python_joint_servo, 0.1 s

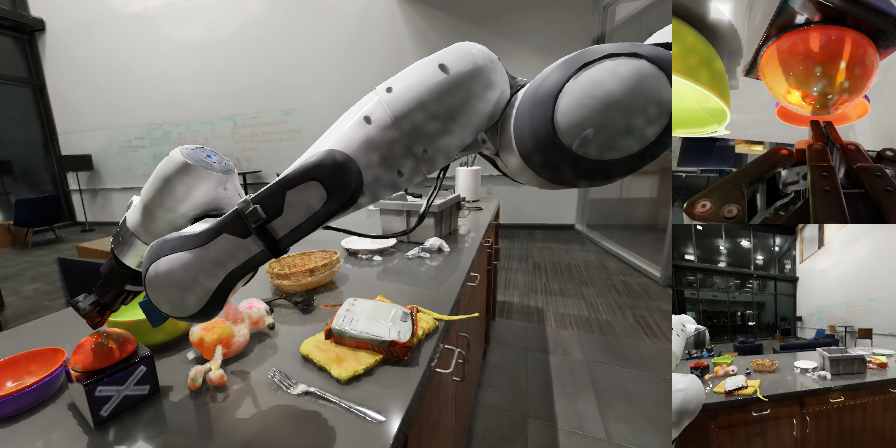R joints 47 58 6 -62 -12 166 7, 586 733 142, 45 56 -70, -78 62 0, 2. Camera -17 562 377, 90 -37 -21, -39 -92 -6
arm.servo_j([0.819, 1.004, 0.113, -1.082, -0.209, 2.889, 0.116])
arm.gripper.move(0.002)

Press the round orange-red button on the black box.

arm.servo_j([0.795, 0.820, 0.131, -1.277, -0.202, 2.881, 0.118])
arm.gripper.move(0.042)
